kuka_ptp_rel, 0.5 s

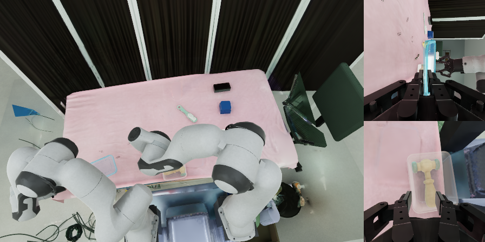R joints 36 8 19 -134 -10 122 112, 260 87 118, -10 -32 -94, -99 10 8, 39. L joints 44 41 31 -115 -45 66 41, 238 511 114, 31 -94 -17, 4 -17 99, 7. Camera -114 18 1243, 48 -3 -88, -11 -99 -2

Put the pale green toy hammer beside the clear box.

R: PTP_REL {A1 1.45, A2 -0.47, A3 0.90, A4 -0.73, A5 -3.17, A6 -0.19, A7 1.83}
L: PTP_REL {A1 0.35, A2 -0.16, A3 -0.28, A4 -0.18, A5 0.03, A6 0.26, A7 -0.30}
L: GRIP(0.0)
